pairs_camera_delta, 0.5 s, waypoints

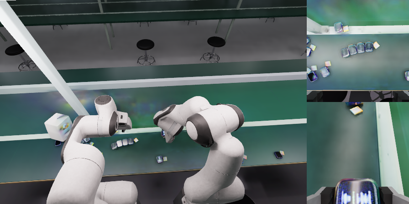R 78 230 1145, -38 60 70, -11 -78 61, 50. L -221 166 888, -1 63 78, 100 -3 4, 78. Camera 1107, -1 -63 -78

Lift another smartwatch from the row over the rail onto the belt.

R: position x=-21 y=-65 z=+61 rotation rx=-1.8 ry=+0.5 rz=-1.0 grip=-5
